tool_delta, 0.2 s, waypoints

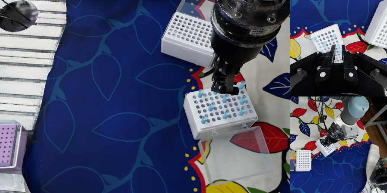R 134 463 265, 1 100 0, 12 0 99, 17. Camera 564, 0 89 45, 100 0 0

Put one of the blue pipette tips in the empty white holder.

R500500505500500501499
